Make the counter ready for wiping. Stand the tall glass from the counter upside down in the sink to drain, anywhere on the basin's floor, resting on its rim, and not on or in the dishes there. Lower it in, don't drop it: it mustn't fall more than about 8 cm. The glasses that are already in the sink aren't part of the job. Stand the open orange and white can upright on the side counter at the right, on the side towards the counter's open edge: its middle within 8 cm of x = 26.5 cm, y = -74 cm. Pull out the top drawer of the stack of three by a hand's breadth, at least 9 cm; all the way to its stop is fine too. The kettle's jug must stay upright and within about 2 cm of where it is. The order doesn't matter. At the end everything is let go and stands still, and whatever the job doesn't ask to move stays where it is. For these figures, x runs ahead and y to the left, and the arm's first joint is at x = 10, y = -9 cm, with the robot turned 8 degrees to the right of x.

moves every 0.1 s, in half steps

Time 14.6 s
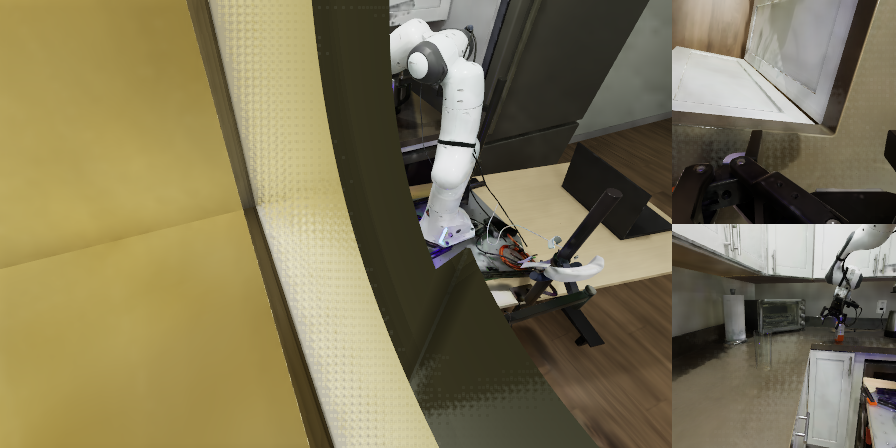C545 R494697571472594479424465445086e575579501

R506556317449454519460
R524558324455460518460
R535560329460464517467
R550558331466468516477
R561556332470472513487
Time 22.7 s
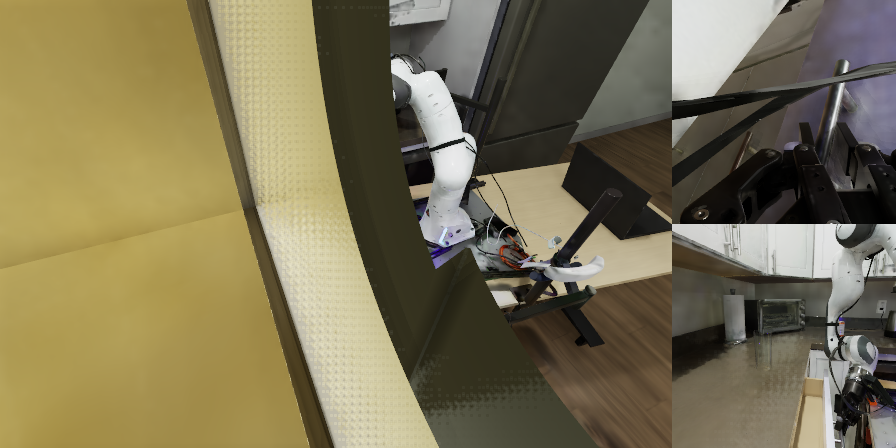C545 R549755454492557419455425451022e544600502

R492498497
R489498495
R489498495
R489498495
R489498495
R489498495
R489498495
R488498497
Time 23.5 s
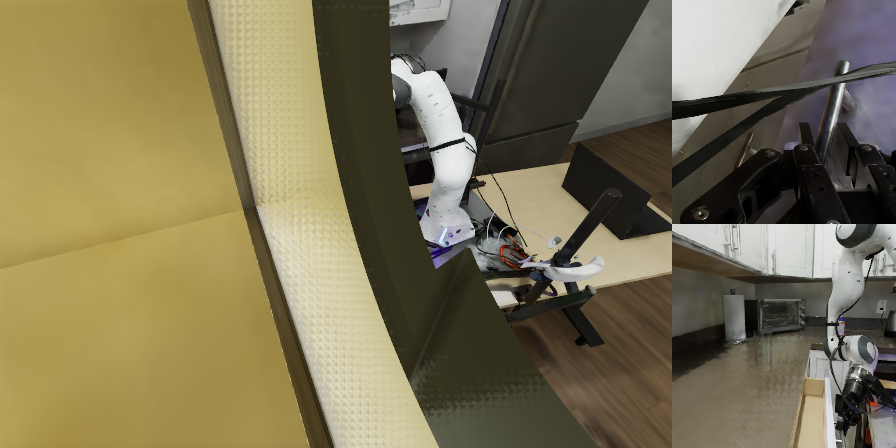C545 R549755454493558419456425451022e544599502

R488498497
R496502499
R501504503
R503504502
R503504502
R502504504499502502517
R502504504499502502517
R502504504499502502517
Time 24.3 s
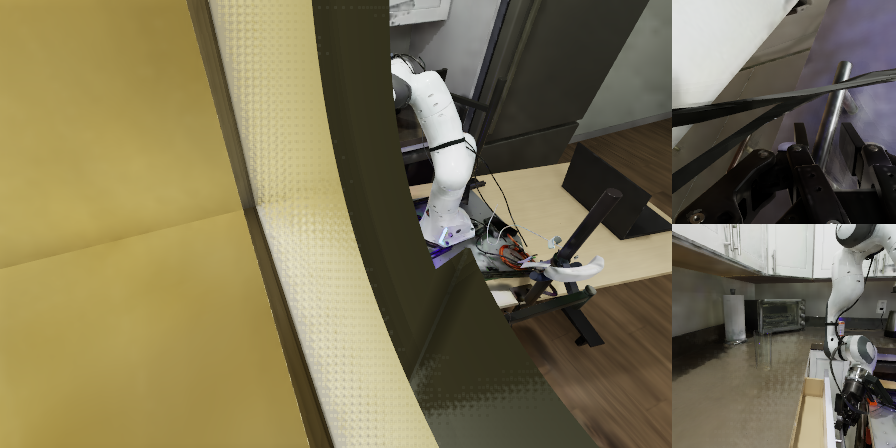C545 R549755454493557418460424449034e544599502

R504502505498506496509
R508502503497508493500
R508502503497508493500
R507498504497508493500
R503492507496506495500
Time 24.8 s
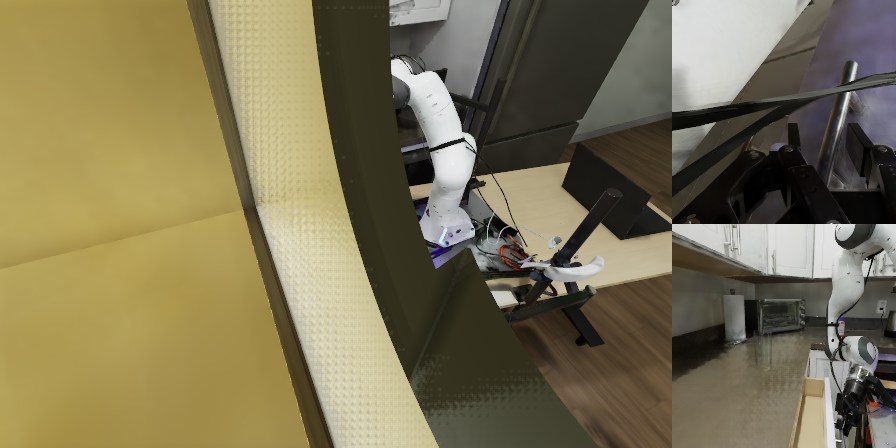C545 R550756456493558419459424449039e544600502

R501482517498506496500
R499470526497506498500
R494454534497506498500
R487438542497506498500
R473408547498506499500
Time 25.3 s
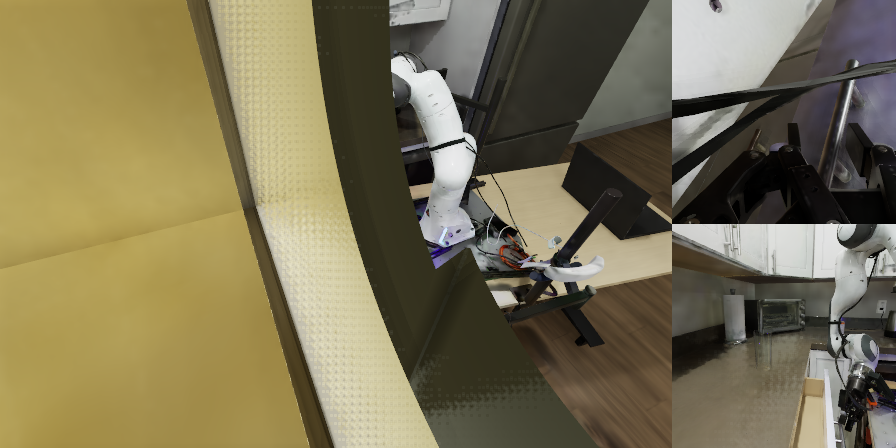C545 R550754461495558418458424449039e547597503

R465386549498506499500
R457364546497508501500
R451350542496510499500
R447350537492516494540
R444354530486522488540
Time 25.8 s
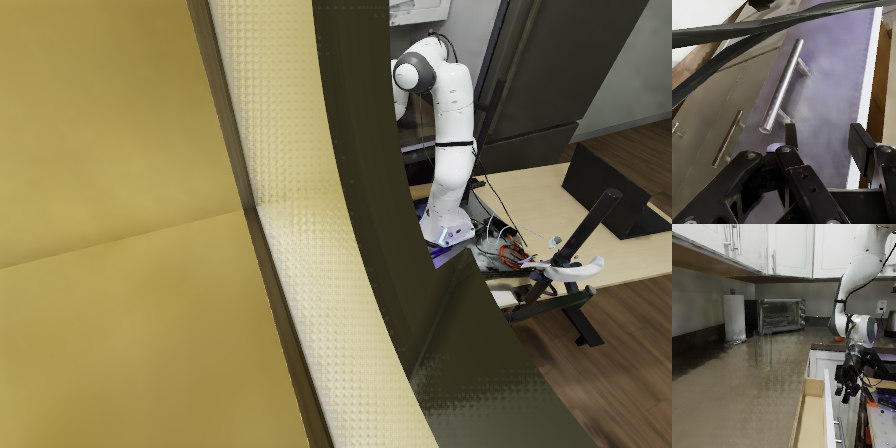C545 R542735471494556417455424453047e564584499

R438366524477530480540
R435376519469536470536
R427388519462542463526
R420398519456546458517
R415404520453548455507
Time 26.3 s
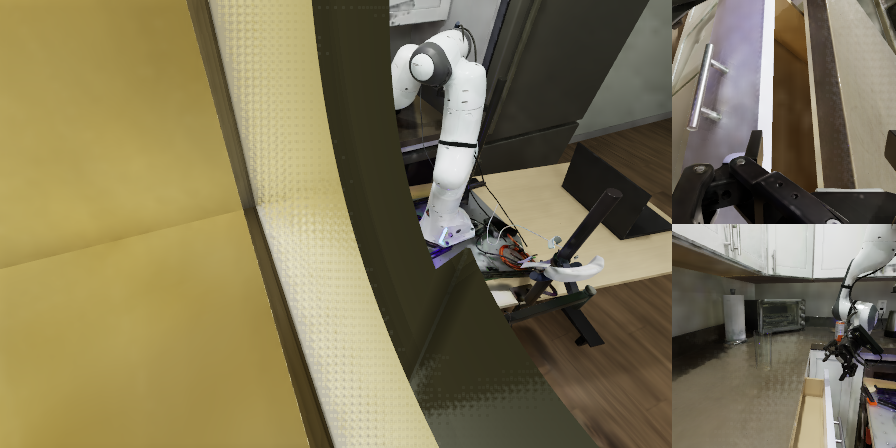C545 R531715475483542411433428479088e575579497

R407406520449552454500
R399416515449554454500
R394424511447554453500
R385436503447554453500
R380444497446554452500
